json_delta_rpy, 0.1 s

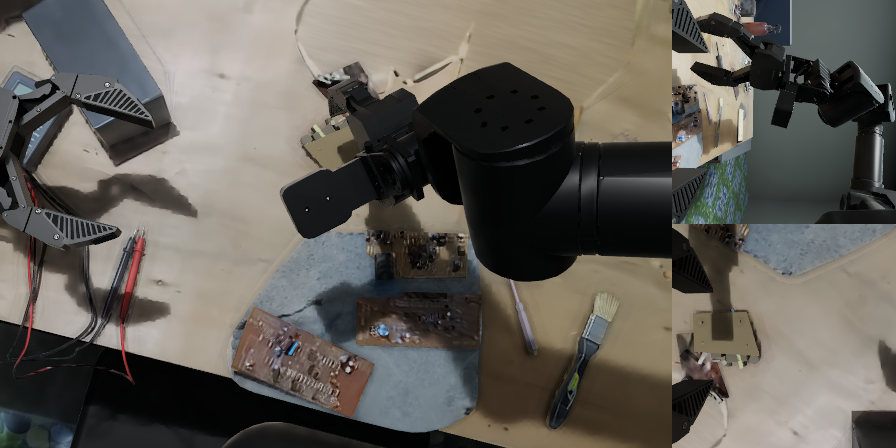R 405 0 81, 22 13 -97, 70 67 25, 80. L 284 188 190, 0 -100 0, -100 0 0, 101. Camera 153 66 854, 20 -8 -98, 24 -96 13

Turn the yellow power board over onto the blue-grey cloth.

{"right": {"position": {"x": 3.3, "y": 2.5, "z": -14.1}, "rotation": {"roll": 0.1, "pitch": -0.6, "yaw": 0.0}, "grip": 0.75}, "left": {"position": {"x": 0.3, "y": 0.2, "z": 0.2}}}
